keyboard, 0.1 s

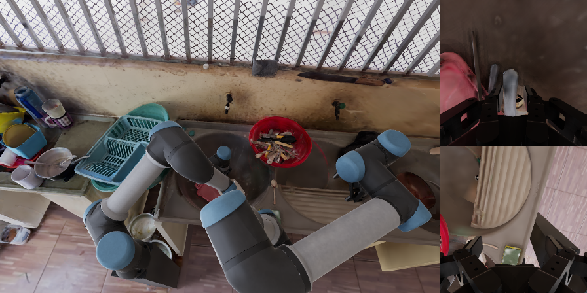R 474 779 348, -3 100 -2, 15 -2 -99, 85. L 37 1282 623, -3 100 -5, 81 5 58, 30. Camera 1072, 2 83 56, 100 -2 0

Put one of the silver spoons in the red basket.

L> f1
